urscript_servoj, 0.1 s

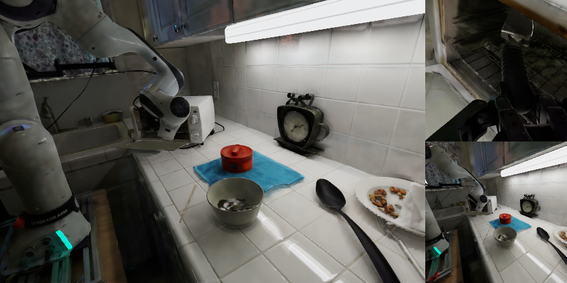R joints 15 1 -7 -144 85 118 27, 454 254 101, 10 90 -43, 98 -1 20, 26. Camera 168 -686 395, 46 80 -38, 85 -53 -8
servoj([0.2573, 0.0237, -0.1287, -2.5061, 1.4848, 2.0669, 0.4653])
rq_move(179)

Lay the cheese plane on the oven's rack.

servoj([0.2633, 0.0620, -0.1225, -2.4672, 1.4972, 2.0732, 0.4642])
rq_move(254)
